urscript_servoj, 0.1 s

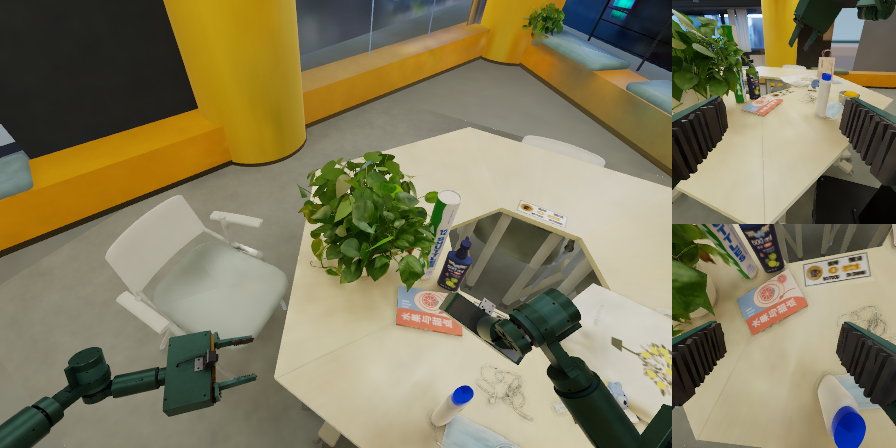R joints -91 82 70 -126 -18 102 71, 408 -301 312, 51 -17 -84, -59 -78 -20, 80. L joints 87 77 -80 -62 -116 59 118, 334 199 273, 26 -96 -10, -97 -26 0, 80. Torso joints 177. Base. Camera 61 0 1003, 69 0 -73, 0 -100 0
servoj([-1.5839, 1.4238, 1.2201, -2.1949, -0.3198, 1.7754, 1.2324]) # right
rq_move(0) # right
servoj([1.5161, 1.3451, -1.3995, -1.0784, -2.0296, 1.0217, 2.0614]) # left
rq_move(0) # left
set_torso([0.177])
set_base([0.000, 0.000, 0.0000])

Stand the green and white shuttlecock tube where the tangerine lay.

servoj([-1.5655, 1.3244, 1.1688, -2.1483, -0.3512, 1.5779, 1.2026]) # right
rq_move(1) # right
rq_move(2) # left
set_base([0.000, 0.000, -0.0001])
